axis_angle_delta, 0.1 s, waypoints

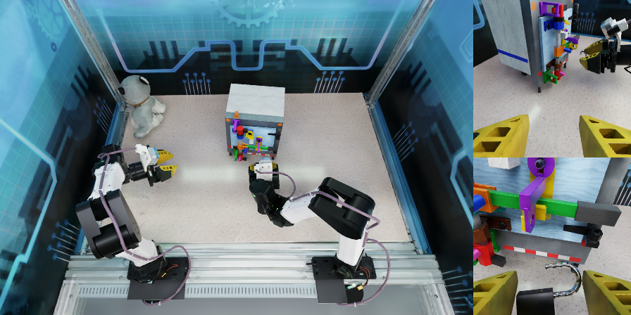R 340 -51 99, 97 -1 -23, 2 -99 12, 50. L 306 259 190, 42 -88 -21, -90 -43 0, 40. Camera -151 34 984, 51 1 -86, 0 -100 -1

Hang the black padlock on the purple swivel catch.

right position: 1.6 0.7 2.7; rotation: 0.85 -0.52 -0.03 7.4; gripper: 0.8
left position: 0.0 0.0 0.0; rotation: -0.25 -0.82 -0.51 0.6; gripper: 4.0
